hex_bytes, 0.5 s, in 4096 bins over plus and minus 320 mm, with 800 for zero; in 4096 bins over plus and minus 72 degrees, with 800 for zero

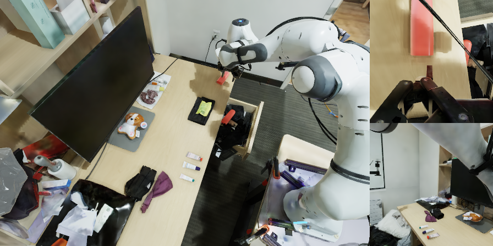R 244 832 790, 5 100 4, 83 -2 -55, 61. Camera 921, 0 86 51, 100 0 0

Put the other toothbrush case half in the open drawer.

89F79C8057F87E480649B
